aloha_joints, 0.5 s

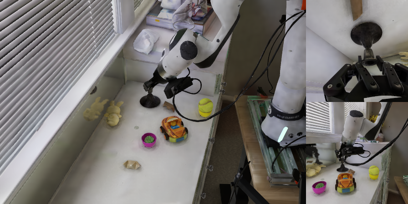R joints -26 11 12 -137 -95 161 119, 547 -137 87, 43 -42 -80, 69 72 -1, 41. Camera 477 1007 959, 4 -77 -64, -100 -5 0
[-0.450, 0.183, 0.202, -2.390, -1.664, 2.804, 2.076, 0.46]

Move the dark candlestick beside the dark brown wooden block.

[-0.449, 0.175, 0.204, -2.387, -1.684, 2.784, 2.111, 0.01]
